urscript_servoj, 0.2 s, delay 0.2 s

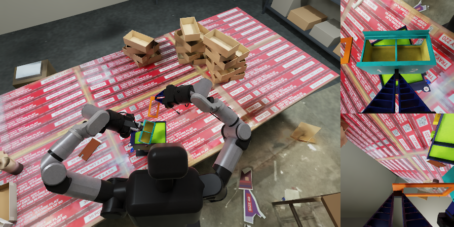R joints -100 -61 37 -89 76 -70 -117, 463 16 375, 40 69 -60, -90 21 -37, 16. L joints -1 134 35 -109 -23 -66 -11, 318 122 297, 15 -54 -83, -88 31 -36, 7. Camera -200 -37 1220, 55 -1 -83, -6 -100 -3
servoj([-1.7404, -1.0575, 0.6504, -1.5532, 1.3242, -1.2140, -2.0350]) # right
rq_move(214) # right
servoj([-0.0201, 2.3341, 0.6163, -1.8963, -0.4064, -1.1479, -0.1852]) # left
rq_move(238) # left

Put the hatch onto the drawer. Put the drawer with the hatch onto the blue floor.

servoj([-1.7629, -1.0645, 0.6597, -1.5803, 1.3294, -1.2141, -2.0038]) # right
rq_move(255) # right
rq_move(255) # left
